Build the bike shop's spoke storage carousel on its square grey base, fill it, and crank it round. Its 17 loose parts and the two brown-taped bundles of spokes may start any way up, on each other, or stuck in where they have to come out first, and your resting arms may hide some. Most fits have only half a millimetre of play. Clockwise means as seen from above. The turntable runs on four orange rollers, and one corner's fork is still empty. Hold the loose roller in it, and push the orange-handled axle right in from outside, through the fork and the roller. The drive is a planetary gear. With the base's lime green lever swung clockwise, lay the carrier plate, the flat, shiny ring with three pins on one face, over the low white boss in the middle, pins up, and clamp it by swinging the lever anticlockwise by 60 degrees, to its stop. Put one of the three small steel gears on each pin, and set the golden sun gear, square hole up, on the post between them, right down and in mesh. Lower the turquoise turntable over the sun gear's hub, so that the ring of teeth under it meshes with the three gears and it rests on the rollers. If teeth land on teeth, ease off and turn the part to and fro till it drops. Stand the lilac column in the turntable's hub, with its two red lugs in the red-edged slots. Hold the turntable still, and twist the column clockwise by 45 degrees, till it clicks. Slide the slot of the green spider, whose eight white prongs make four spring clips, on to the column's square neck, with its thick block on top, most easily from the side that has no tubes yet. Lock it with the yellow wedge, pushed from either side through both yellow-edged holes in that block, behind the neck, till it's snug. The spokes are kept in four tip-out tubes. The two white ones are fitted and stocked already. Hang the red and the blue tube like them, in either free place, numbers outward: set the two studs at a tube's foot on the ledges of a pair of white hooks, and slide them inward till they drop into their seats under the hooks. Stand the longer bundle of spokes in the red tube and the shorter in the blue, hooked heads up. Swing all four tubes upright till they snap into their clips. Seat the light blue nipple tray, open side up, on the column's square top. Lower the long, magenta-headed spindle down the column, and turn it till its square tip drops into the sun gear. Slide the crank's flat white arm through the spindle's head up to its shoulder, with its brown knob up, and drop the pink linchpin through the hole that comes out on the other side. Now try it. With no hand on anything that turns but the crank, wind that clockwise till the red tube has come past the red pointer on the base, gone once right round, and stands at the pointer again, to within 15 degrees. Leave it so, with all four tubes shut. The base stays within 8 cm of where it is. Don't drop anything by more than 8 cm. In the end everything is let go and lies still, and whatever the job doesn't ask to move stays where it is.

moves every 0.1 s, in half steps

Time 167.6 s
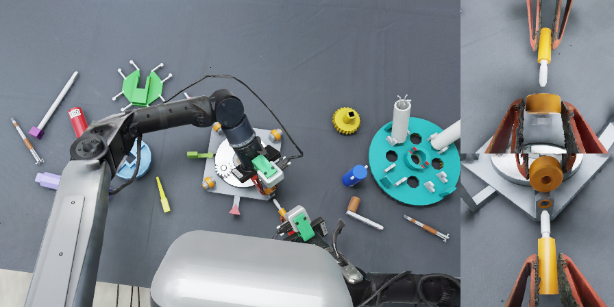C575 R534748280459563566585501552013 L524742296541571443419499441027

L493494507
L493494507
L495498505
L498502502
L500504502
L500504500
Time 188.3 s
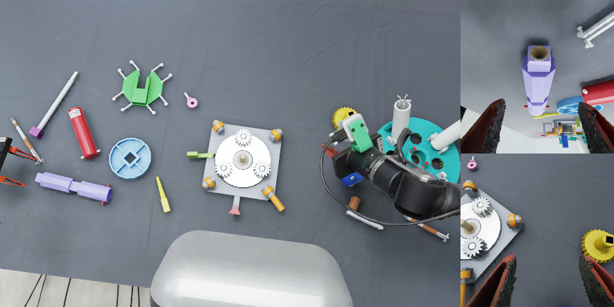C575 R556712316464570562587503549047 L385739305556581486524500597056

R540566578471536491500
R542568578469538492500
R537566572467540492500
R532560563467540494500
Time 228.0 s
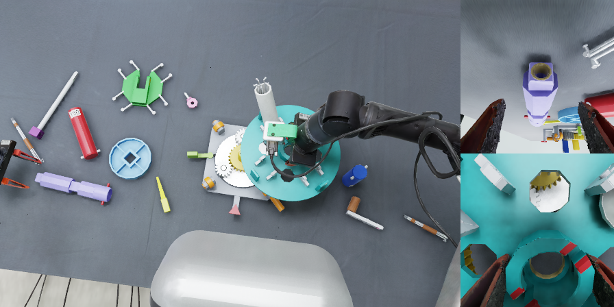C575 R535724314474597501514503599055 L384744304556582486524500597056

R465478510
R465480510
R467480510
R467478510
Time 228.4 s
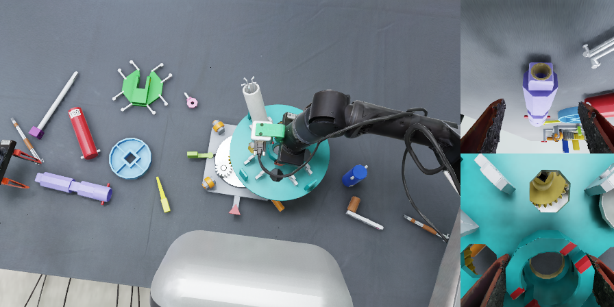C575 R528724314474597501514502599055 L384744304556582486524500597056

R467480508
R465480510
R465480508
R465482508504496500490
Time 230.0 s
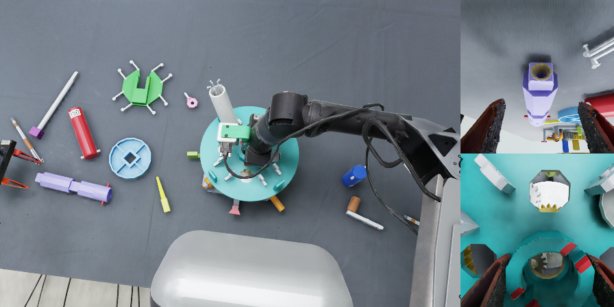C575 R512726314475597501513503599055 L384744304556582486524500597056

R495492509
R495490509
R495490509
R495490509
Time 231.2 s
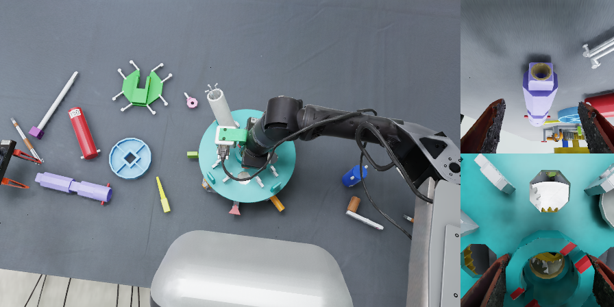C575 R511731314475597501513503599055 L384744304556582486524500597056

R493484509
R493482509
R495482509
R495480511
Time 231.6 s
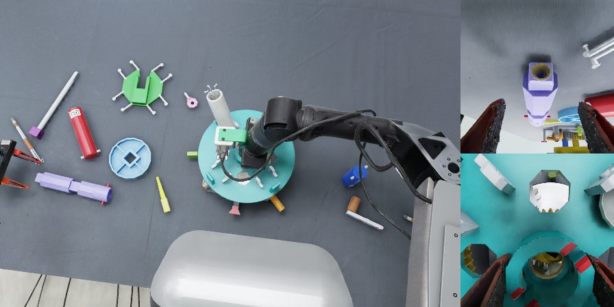C575 R510732314475597501513503599055 L384744304556582486524500597056

R497482510
R497486508
R498492502
hold
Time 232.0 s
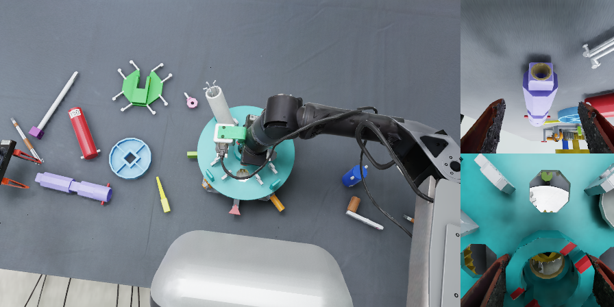C575 R510730316475597503512501599055 L384744304556582486524500597056

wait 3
R500502500
R498506502
R498508502
R498512502
R498514500
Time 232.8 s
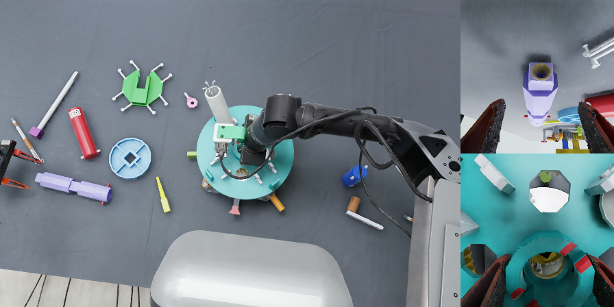C575 R509730316474597503512500599055 L384744304556582486524500597056

R498514498
R496514498
R496514500
R498514500
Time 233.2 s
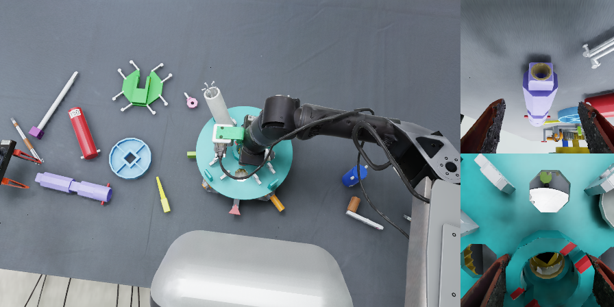C575 R509732316474597503512500599055 L384744304556582486524500597056

R498514500
R498512498
R498510498
R500508498
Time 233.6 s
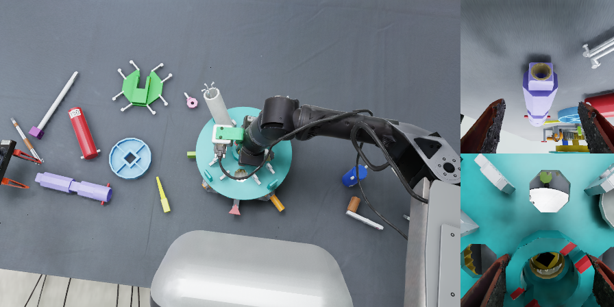C575 R509733316475597503512500599055 L384744304556582486524500597056

R500508498
R500510500
R500512500
R502512498
R503512496498500498490
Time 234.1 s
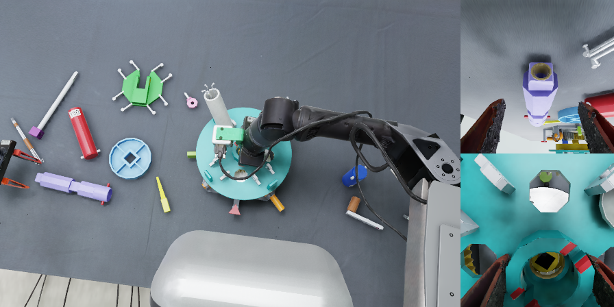C575 R509734316475597503512500599055 L384744304556582486524500597056

R503510496
R503510496
R503510494496500498490
R503510492
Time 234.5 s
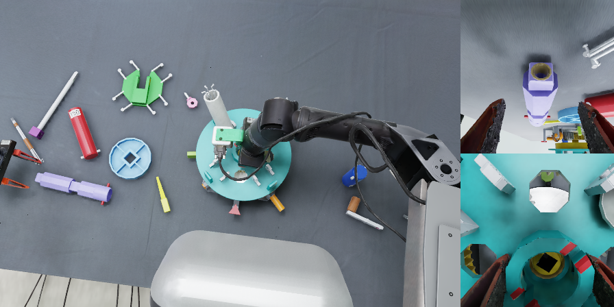C575 R509735316475597502512501599055 L384744304556582486524500597056

R505510491
R507510493
R507512495
R505514495
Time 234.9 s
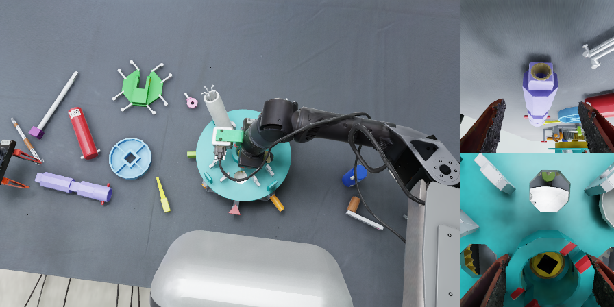C575 R509736316475597502512501599055 L384744304556582486524500597056

R505516495
R505516495
R503516496
R503514496
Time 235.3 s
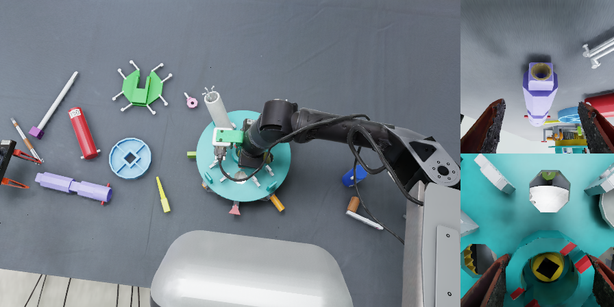C575 R509737316475597502512502599055 L384744304556582486524500597056

R503514496
R504514498500500500490
R502516498
R502516496
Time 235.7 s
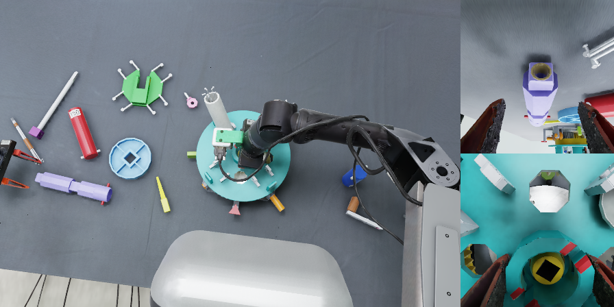C575 R509738316475597502512501599055 L384744304556582486524500597056

R502518498
R502522498
R500524498
R500526498
R500528498
R500500500
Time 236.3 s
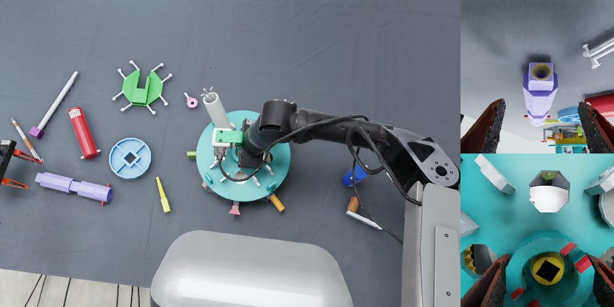C575 R509738316475597502511501599055 L384744304556582486524500597056

R500500500
R500506498
R500506498
R502506498
R503508496
R505510493498506500490
R505512493498512500490
R501510494498512502490
R499508492498510502490
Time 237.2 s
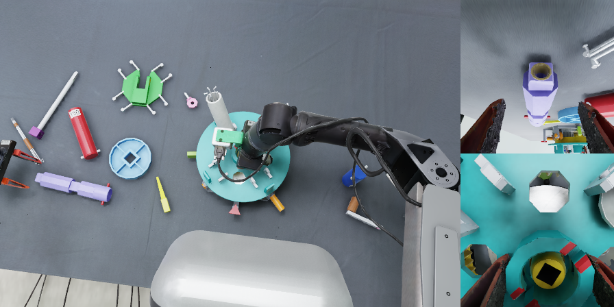C575 R509740316474597503518502598055 L384744304556582486524500597056

R495502495
R497500494500494500490
R500500496500486500490
R502500498500486500490
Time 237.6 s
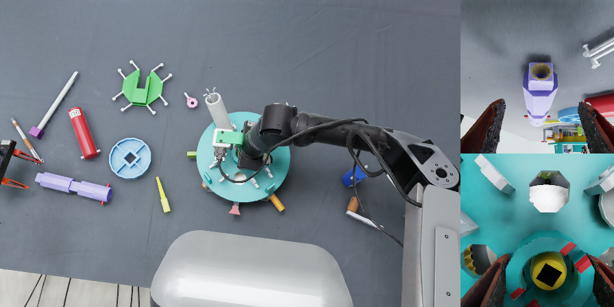C575 R509740316474597503514501599055 L384744304556582486524500597056

R504498500500490500490
R504498502500490498490
R506498503500490498490
R509498505500492498490
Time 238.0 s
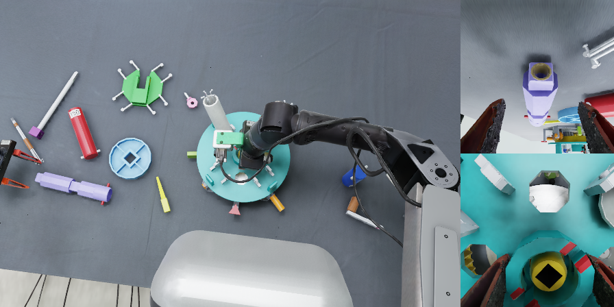C575 R509740316474596501508501600055 L384744304556582486524500597056

R506496503500492498490
R506496501500490498490
R504498498500498498490
R503498496500506498490
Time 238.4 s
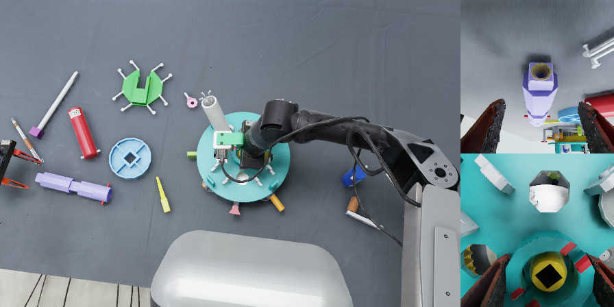C575 R509740316474596500506502600055 L384744304556582486524500597056

R503500494498510498490
R505500493
R505500495
R505500495
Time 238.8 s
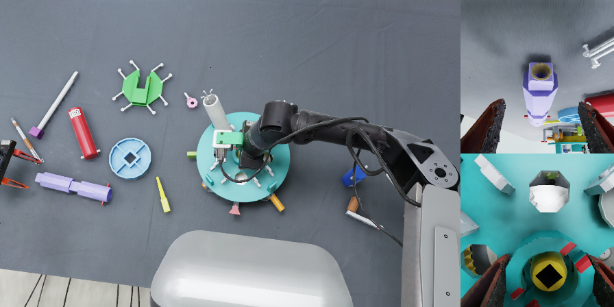C575 R509740316474596501509501600055 L384744304556582486524500597056

R505500495
R505500495
R503500496
R503500496
R503500496
R502500496500502500490
R498498496500504500490
R500502496
R502504498
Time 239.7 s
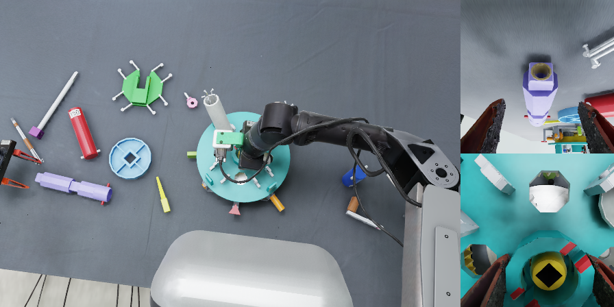C575 R509740316474596502511501599055 L384744304556582486524500597056

R506506497498502498490
R503508496
R503510494
R503512494
R502514496
R502518496
R502518496
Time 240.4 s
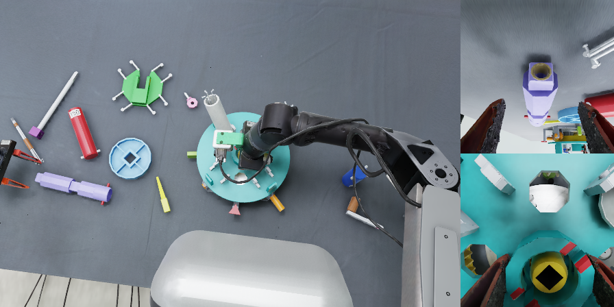C575 R509740316474596502511501599055 L384744304556582486524500597056

R504518498
R502518498
R502518498
R502518498
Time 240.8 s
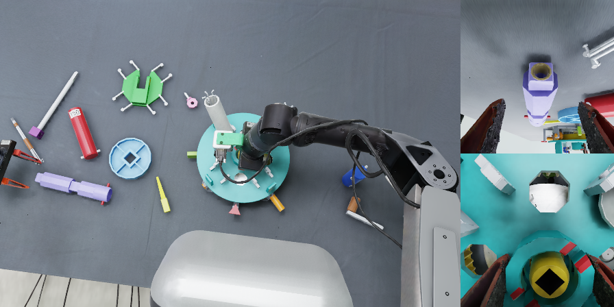C575 R509742316474596502511501599055 L384744304556582486524500597056

R502516498
R502516496
R502516498
R502516498
R500514498500500500490
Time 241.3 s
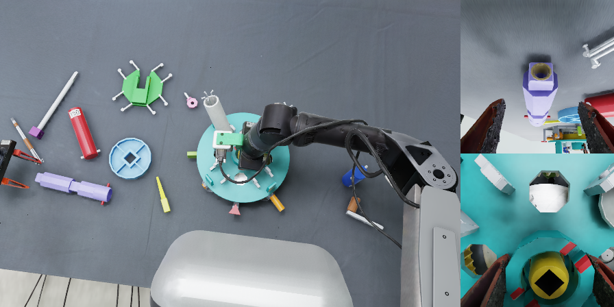C575 R509742316474597502511501599055 L384744304556582486524500597056

R500508500
R498506502
R500506502
R500506502
R500506502
R500506502
R500508500
R500506500
R500506500
R500506500
R500506500502502500520
R500504500502502500520
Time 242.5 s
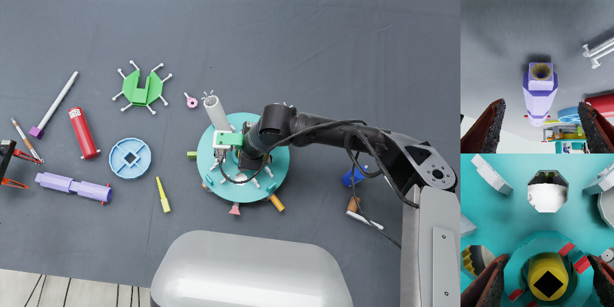C575 R509742316474597503511500599066 L384744304556582486524500597056

R500502500500500500515
hold
hold
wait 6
L506508497
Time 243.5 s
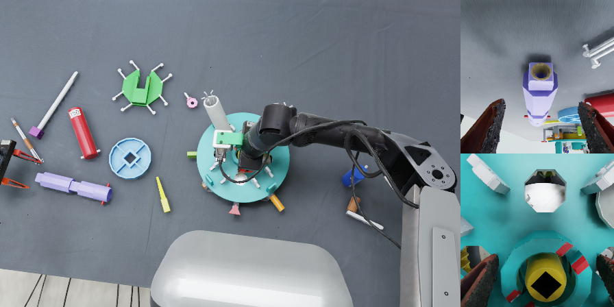C575 R509742317474597503512500599074 L384744304556582486524500597056

L512514497
L515516494
L515516492
L515514492
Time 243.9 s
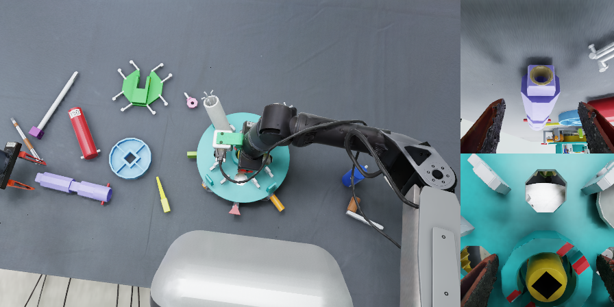C575 R509742316474597503512500599074 L387747304556582486524500597056

L511514495
L509514495
L510514497
L512512497
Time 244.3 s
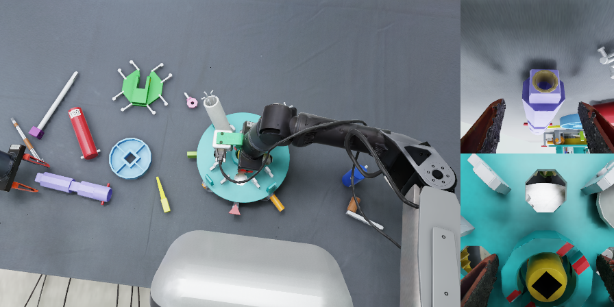C575 R509742316474597503512500599074 L388749303556582487524500597056

L512512499
L510512499
L510512497
L510512497
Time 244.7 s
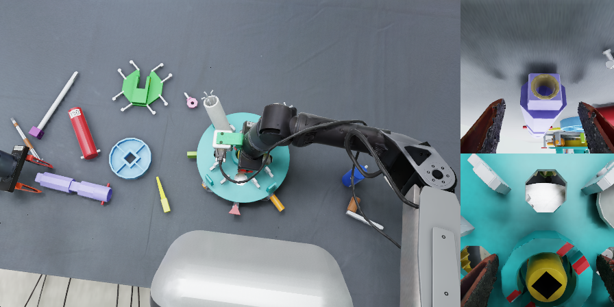C575 R509742316474597503512500599074 L389750303556582487523500597056

L510512499
L510512499
L510512499
L510510497
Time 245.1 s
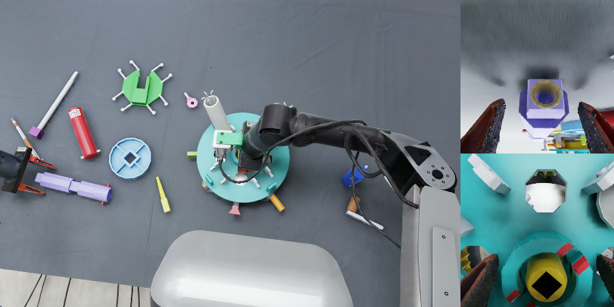C575 R509742316474597503512500599074 L390752303556582487523500597056

L510510497
L510510499
L508508499
L506506499
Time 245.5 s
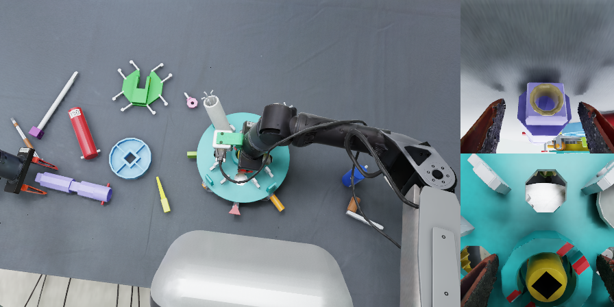C575 R509742316474597503512500599074 L391753302556582486524500597056

L504504500
L504504500
L504504500
L504504500
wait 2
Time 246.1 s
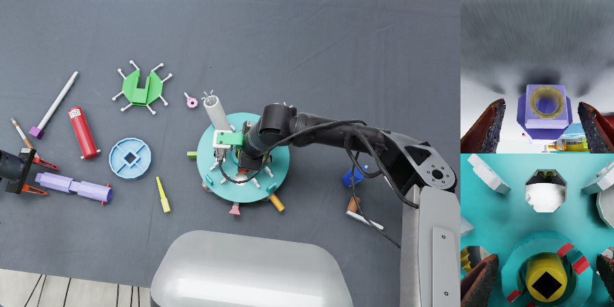C575 R509742316474597503512500599074 L392753302556582486524500597056

hold
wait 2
L500500500500498500464
L500500500500498500464
L498498498500500500477
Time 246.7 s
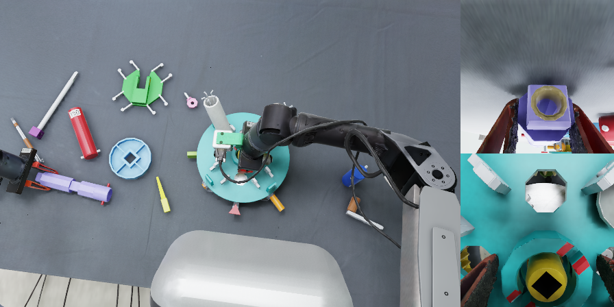C575 R509742316474597503512500599074 L392754302556582486524500597034

L498498498500500500487
L498498500500500500487
L498498500500500500487
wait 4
R502496500 L500488500
R504490498 L500476500
R506484497 L500468500
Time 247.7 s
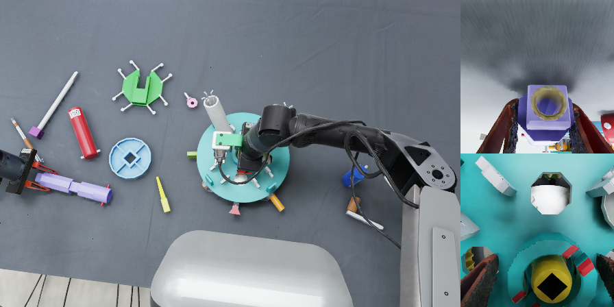C575 R508742316474596502511501599074 L392753302556582486524501597034

R508482499502502500500 L496462502
R511482505 L496462500
R515482506 L496462500
R515484504502504500500 L496462502
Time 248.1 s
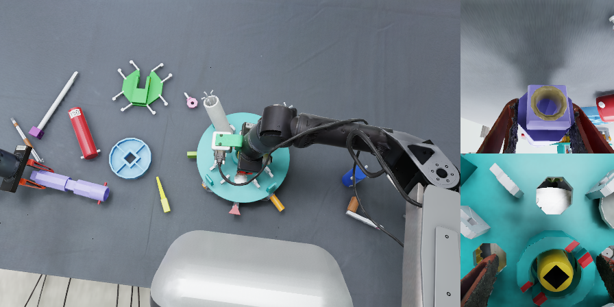C575 R508739315473596502511500599074 L392747302556582486524500597034

R513486505 L498470502
R514486502502508498500 L498470502
R516484498502510498500 L498466500
R516484496504510500500 L498462500
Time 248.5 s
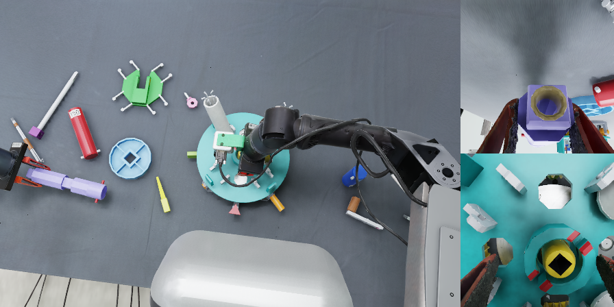C575 R509737313474596504515500599074 L392741302556582486524501597034

R518484498506512499500 L498462500
R518486498506510499500 L498464500
R516486500506510499500 L496464502
R518486500504512500500 L498464502
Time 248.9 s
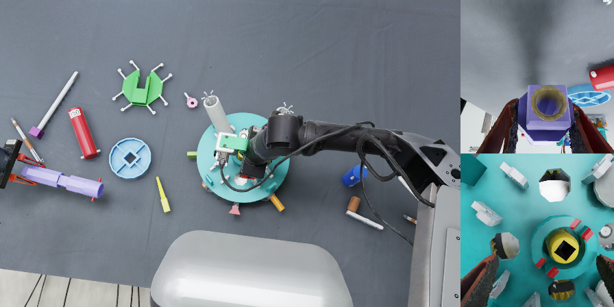C575 R510735312474596508521498598074 L392735302556582486524501597034

R516486500504508498500 L498468502
R518482498506512499500 L498480500
R519478494508518501500 L498490500
R523478489508518503500 L498496500
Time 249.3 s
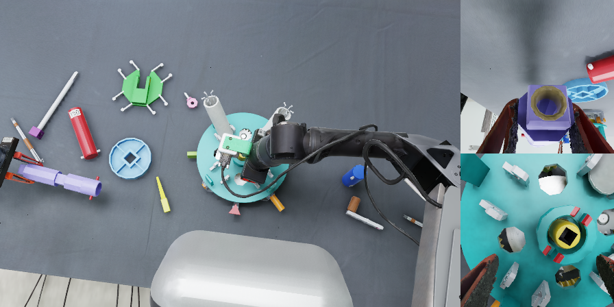C575 R512731309474596513531496595074 L392732302556582486524500597034

R527478491508518503500 L500496500
R529484488508520503500 L500496500
R528490484509520505500 L500496500
R528496480507520505500 L500496500
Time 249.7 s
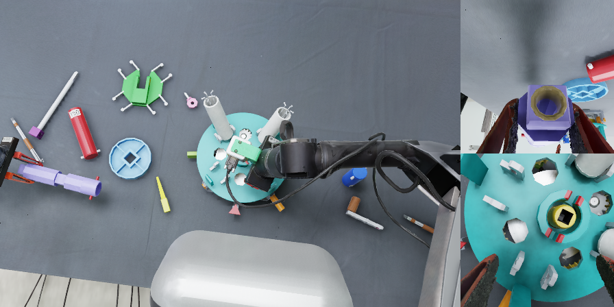C575 R515728307473594521542492590074 L392732302556582486524500597034

R528500480507518505500
R528502480507518507500
R528504479505520509500
R530504478505520507500
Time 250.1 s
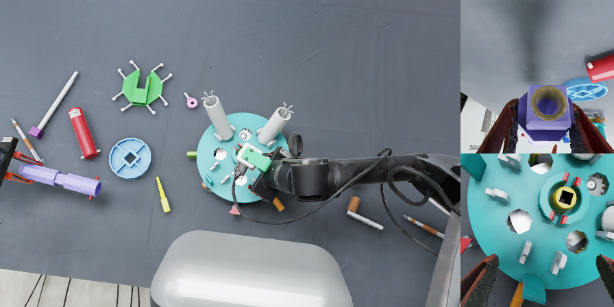C575 R519728302470591529555491583074 L392732302556582486524500597034

R526504485503516506500
R522502485503514506500
R523502487503514508500
R522502483503514508500
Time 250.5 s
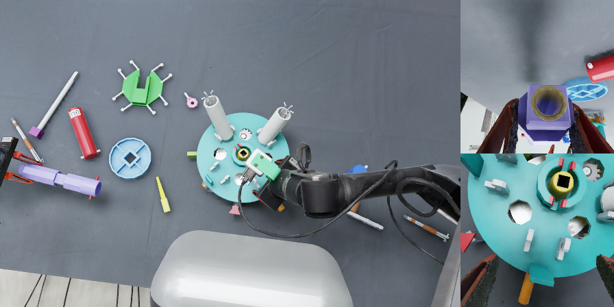C575 R521728299469589533561492579074 L392732302556582486524500597034

R522504485503514508500
R519502488503512508500
R515502492502510504500
R515502494502508504500
